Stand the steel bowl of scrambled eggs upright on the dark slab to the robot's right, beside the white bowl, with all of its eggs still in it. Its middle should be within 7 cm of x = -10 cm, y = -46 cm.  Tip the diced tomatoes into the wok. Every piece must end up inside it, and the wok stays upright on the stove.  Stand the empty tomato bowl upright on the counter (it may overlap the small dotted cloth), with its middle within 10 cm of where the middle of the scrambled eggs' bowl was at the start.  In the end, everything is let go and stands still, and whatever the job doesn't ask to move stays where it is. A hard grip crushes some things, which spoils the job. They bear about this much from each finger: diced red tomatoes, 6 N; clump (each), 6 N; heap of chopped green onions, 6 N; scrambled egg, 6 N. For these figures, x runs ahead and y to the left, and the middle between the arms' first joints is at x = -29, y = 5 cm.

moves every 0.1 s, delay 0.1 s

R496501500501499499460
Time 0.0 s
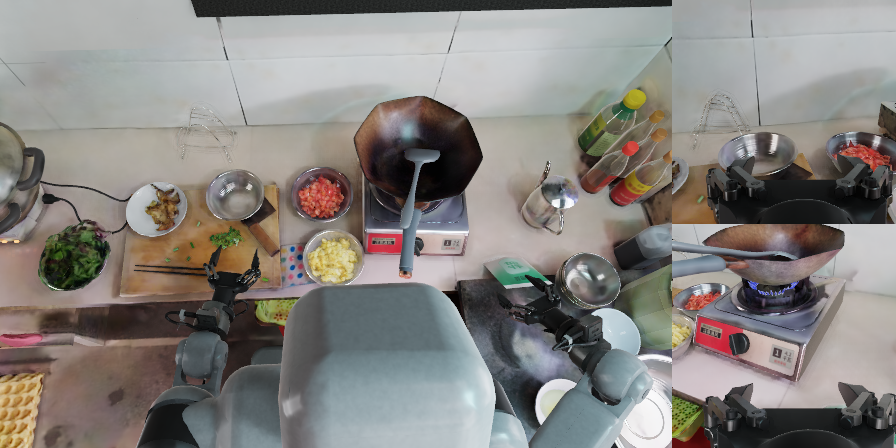C567 R604775329465559573591501542090e575749202 L442771354512530595599497488089e423747193

R492502500501497498460
R481507501502494495460e503486482
R472509501504491492463e504481476
R458515498505486489475
R451516499506483487486
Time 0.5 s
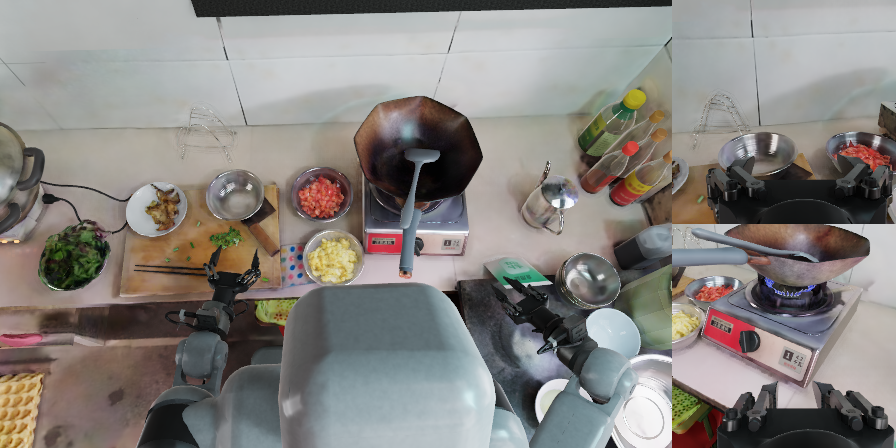C567 R596777330463558573585490551033e575745197 L442771354512530595599497488089e423747193

R443518500507482486500e501481479
R440518501508481484500e506478479
R437522497507479484500
R437519500508480484500
R438517501508480485500e512490496
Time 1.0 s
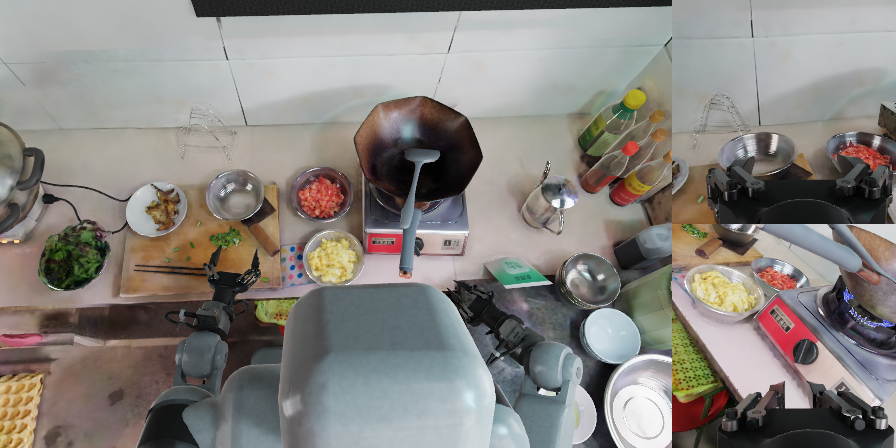C567 R570785332457560568557459571024e575739190 L442771354512530595599497488089e423747193

R436516501508480485500e519491500
R438518499508479484500
R436516500508479485500
R440514502508481486500
R442512503508481487500e515511519
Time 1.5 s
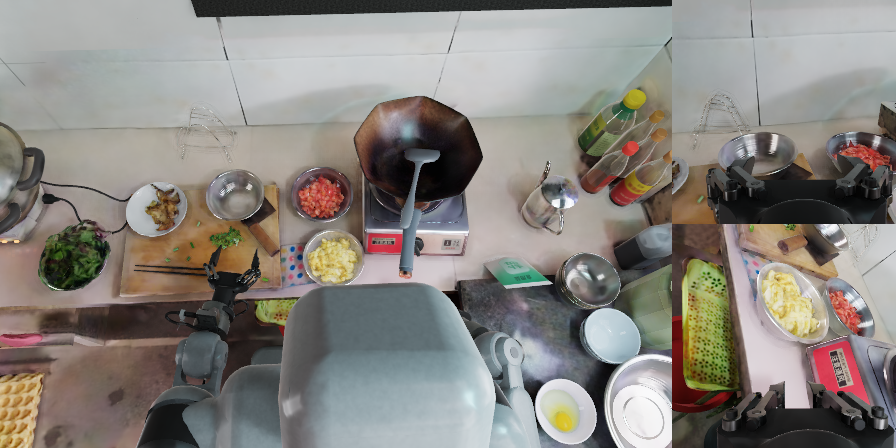C567 R541794333453564561515437576024e580738192 L442771354512530595599497488089e423747193

R452509503507485489500e515510519
R462507502506487491500
R474504501504491494500
R484502502502495497500
R492501501
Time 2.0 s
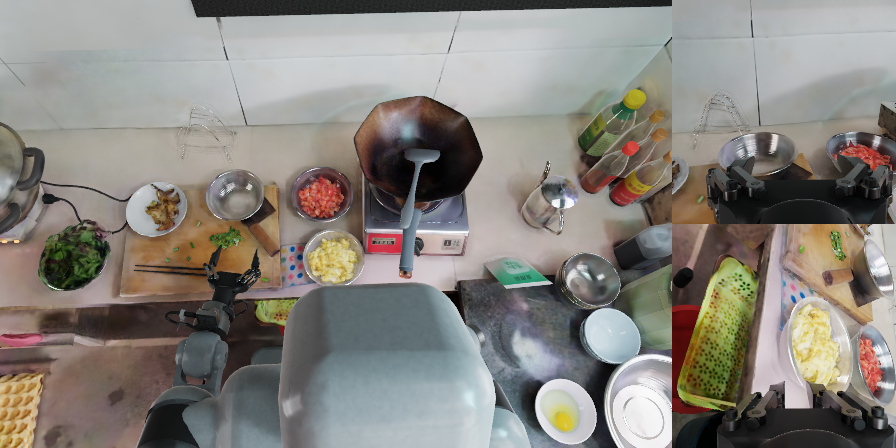C567 R522798335451566557487430570024e584743199 L442771354512530595599497488089e423747193

R498501501
hold
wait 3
R495503501500499501500
R490505501500497502500
R477508503499495505500
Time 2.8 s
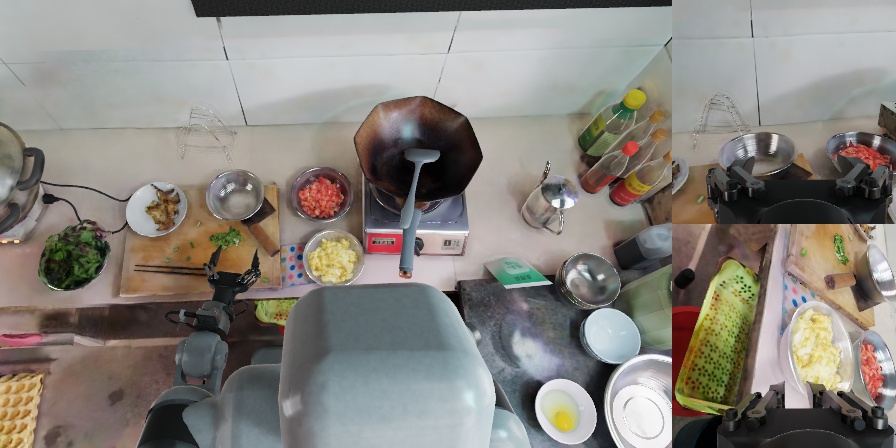C567 R519799335450566556486430570024e584744201 L442771354512530595599497488089e423747193

R469511505499493507500e489518517
R471513507499494506500e484519516
R477513509499497504500
R481512510
R484512511
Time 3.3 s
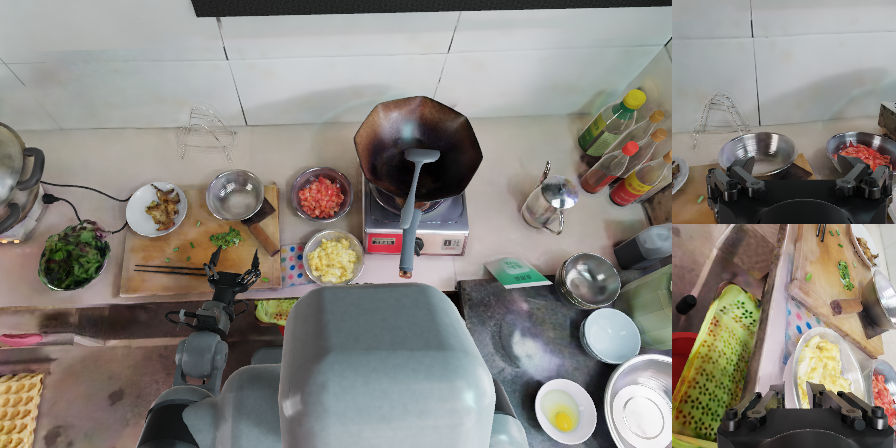C567 R507805337440563550485430570024e580751207 L442771354512530595599497488089e423747193

R486510511
R488508509e484510507
R490506508500500501493e484508504
R491505506500501501493
R495503504500501501478
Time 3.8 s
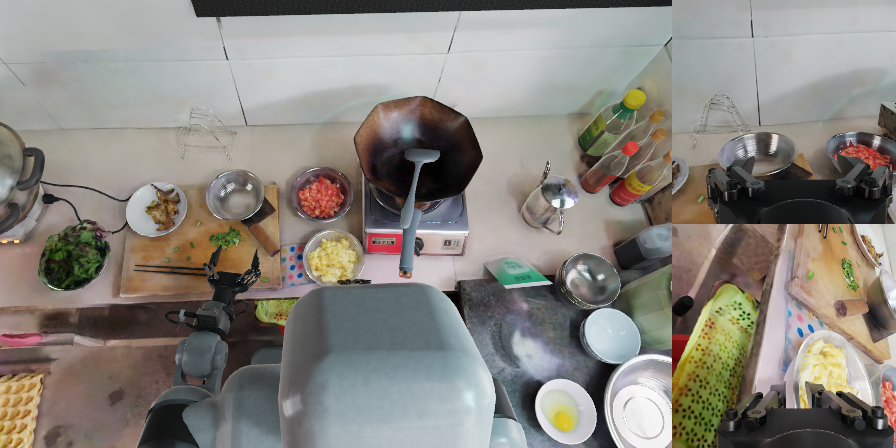C567 R502810341440562550485430570021e574755212 L442771354512530595599497488089e423747193

R496500501500500501481
R498499501500500500489
R499498501501500500492
R499498501501500501492
R499498501500500501492
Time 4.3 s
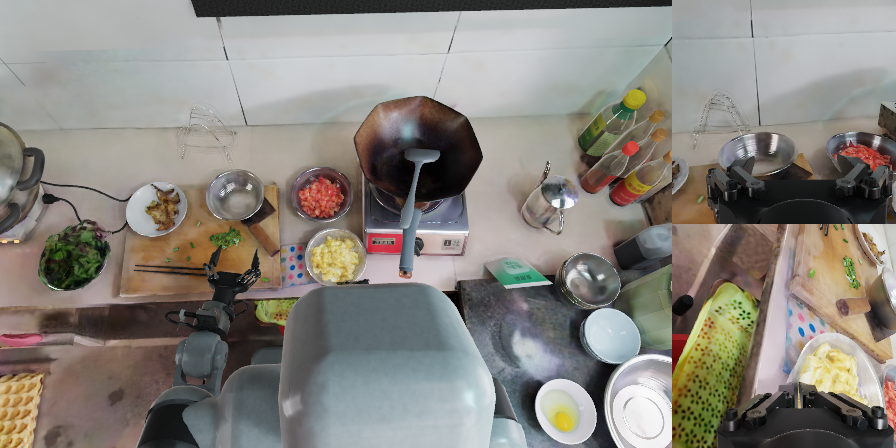C567 R501811342440562550485430570008e573756212 L442771354512530595599497488089e423747193

R499498501
R500498501
hold
hold
R500493499
R500488498
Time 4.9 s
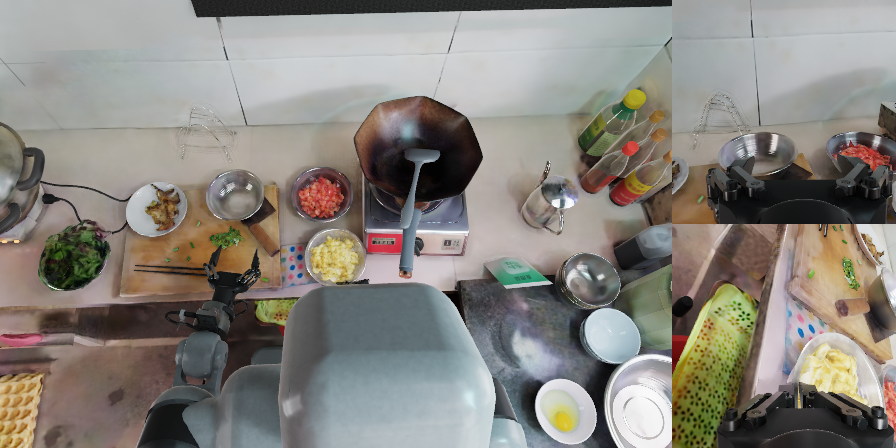C567 R501811342440562550486430570008e573756212 L442771354512530595599497488089e423747193

R501478495
R502471493
R502474494
R502481496
R502492497
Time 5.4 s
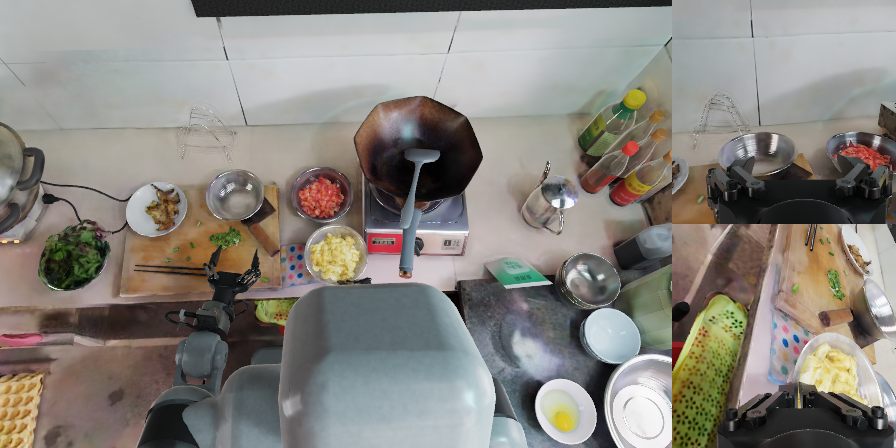C567 R501800340440562550486430570008e574754210 L442771354512530595599497488089e423747193

R501497499
hold
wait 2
R503500495
R506500491
R512500481499501499492
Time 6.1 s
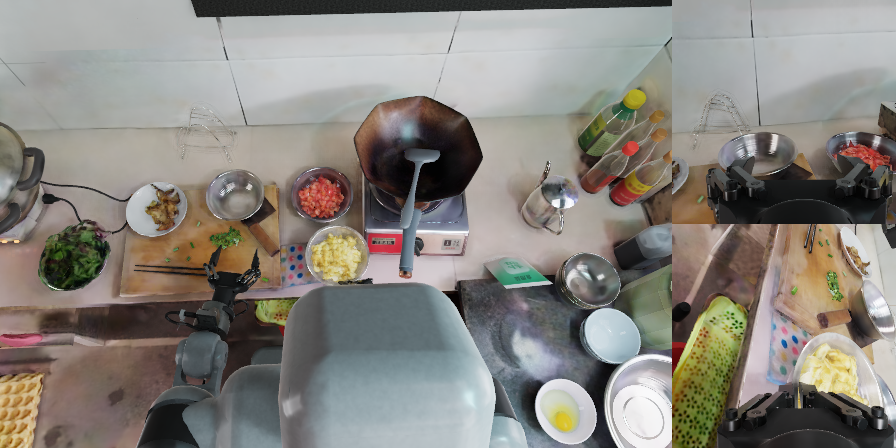C567 R502799338440562550486430570008e575752208 L442771354512530595599497488089e423747193

R517500473498502498492
R526500461497503497492
R534500454497503497492
R542501449497504497492e521440450
R547502449496506496492e518432451
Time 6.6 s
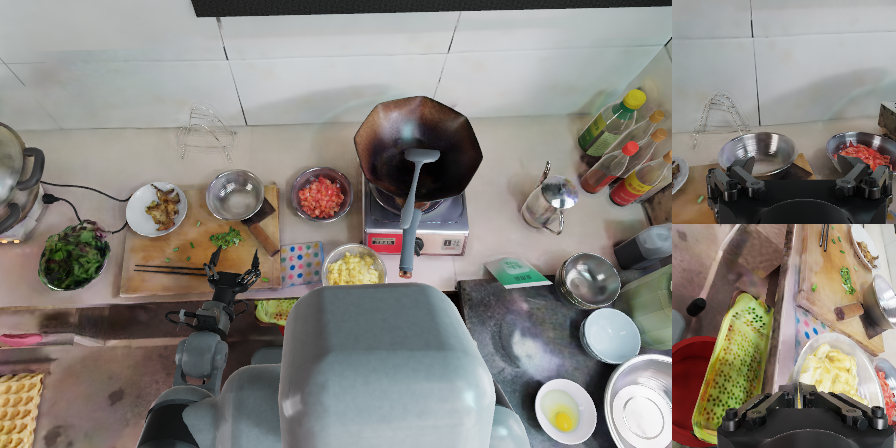C567 R514797323444565551488432572008e579738192 L442771354512530595599497488089e423747193

R552503451495507496492
R554502455496508497492
R560503462496510497492
R563504466496512498492e499439478
R566503473497513498492e502447486
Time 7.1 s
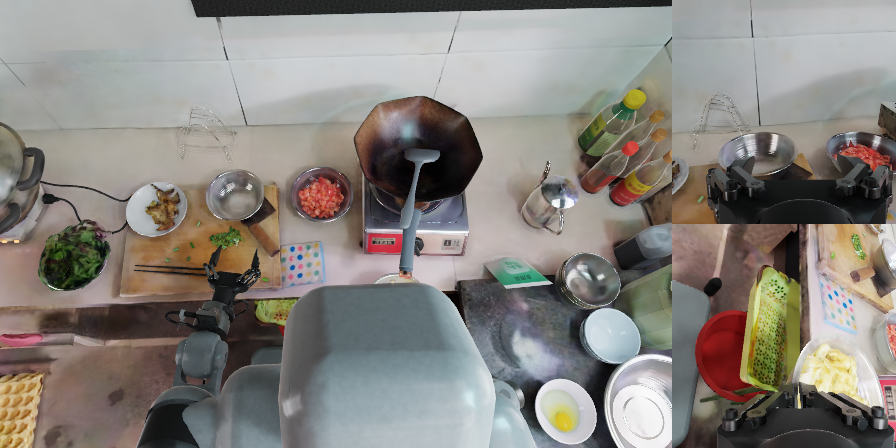C567 R541797303454569556496436576008e582707173 L442771354512530595599497488089e423747193

R567505475497512498492
R568504482498513499492
R570504487499514499492e505474498
R571503489499514499492e510477501
R570504488498513499492
